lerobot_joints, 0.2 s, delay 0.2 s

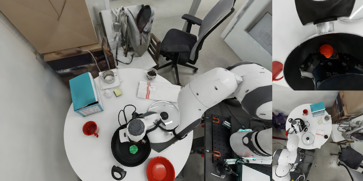R joints -19 53 30 -102 -43 144 -34, 620 113 28, 0 0 -100, -94 33 0, 55. Camera 599 211 903, 11 -44 -89, -97 -25 1
{"j1.pos": -19.3, "j2.pos": 53.2, "j3.pos": 29.8, "j4.pos": -102.1, "j5.pos": -42.7, "j6.pos": 143.7, "j7.pos": -33.8, "grip.pos": 62}

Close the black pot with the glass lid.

{"j1.pos": -19.4, "j2.pos": 52.9, "j3.pos": 29.9, "j4.pos": -102.5, "j5.pos": -42.7, "j6.pos": 143.8, "j7.pos": -33.9, "grip.pos": 86}
